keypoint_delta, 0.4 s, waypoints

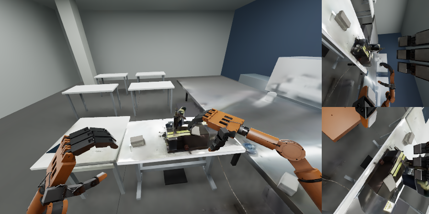R 251 456 452, -1 100 -10, -16 -10 -98, 114, tips -129 -30 147, -226 -162 112, -203 -195 108, -175 -220 96. L -243 410 291, 61 71 36, 1 -46 89, 87, tips -134 49 137, -179 147 125, -154 176 125, -127 200 113. Base. Head 0 26. Camera 762, -1 46 89, 100 2 0

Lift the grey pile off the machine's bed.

R500500500500499500500500500t500500500i501500500m501500500r500500500 L500500500499502496500498504t500500500i501499500m501499500r500500500 B520503491
